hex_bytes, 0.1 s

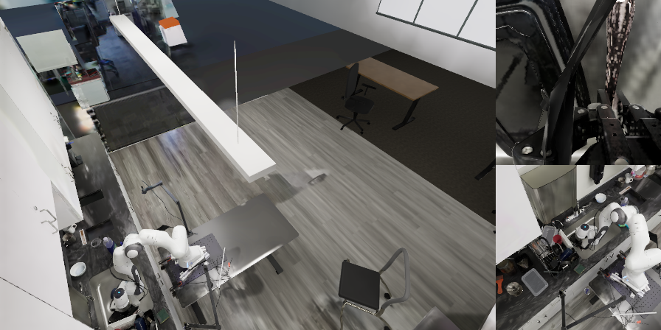R -941 2300 546, -7 97 -24, 71 -12 -69, 12. Camera 2381, 0 72 69, 100 0 0

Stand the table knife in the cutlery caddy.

8317F56ED7E480173DFFF
